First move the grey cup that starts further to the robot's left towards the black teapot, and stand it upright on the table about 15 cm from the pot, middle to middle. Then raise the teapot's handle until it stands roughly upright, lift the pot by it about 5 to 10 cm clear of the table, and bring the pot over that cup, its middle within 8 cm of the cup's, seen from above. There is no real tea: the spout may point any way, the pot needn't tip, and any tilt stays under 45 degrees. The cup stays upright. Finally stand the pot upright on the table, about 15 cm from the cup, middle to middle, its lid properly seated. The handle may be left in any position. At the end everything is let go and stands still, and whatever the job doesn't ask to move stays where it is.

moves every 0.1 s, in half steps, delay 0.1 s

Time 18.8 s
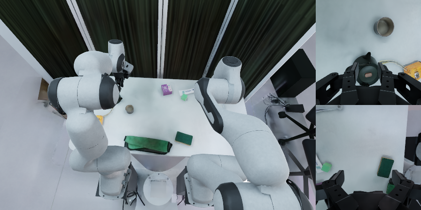C561 R571710363501600499494499400085e564624246 L441749418494597478471477407036e442625329

L465522574483506507500
L471520562486504506500
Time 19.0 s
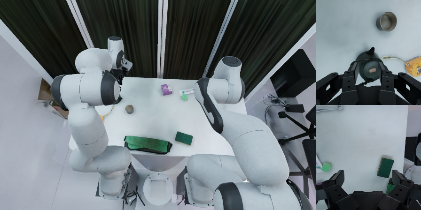C561 R571710363501600499494499400085e564624246 L438750424492596475470473408036e441629335

L476522551488504505500
L480520544488502505500
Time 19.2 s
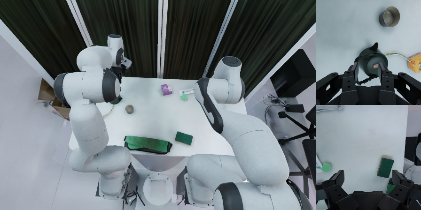C561 R571710363501600499494499400085e564624246 L437751426492596473470472409036e441631338

L481520537491502504500
L483518534491502504500
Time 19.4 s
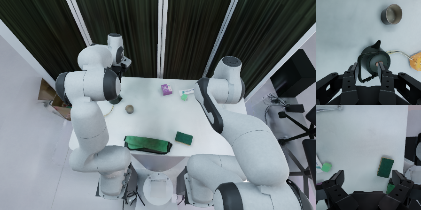C561 R571710363501600499494499400085e564624246 L436751429492596472469471409036e441633341

L482518531491504504500
L483516529491504504500
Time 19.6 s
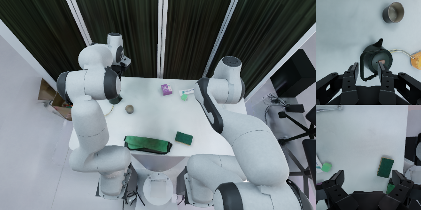C561 R571710363501600499494499400085e564624246 L435752430491595471469470410036e440634343

L483516529493502505500
L485516526493502505500
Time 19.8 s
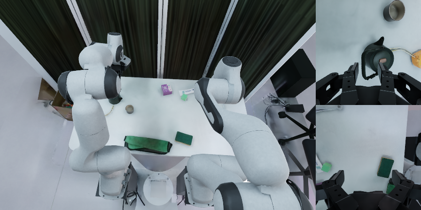C561 R571710363501600499494499400085e564624246 L434753432491595470469469410036e440636344

L487514520493502505500
L490512515493502505500
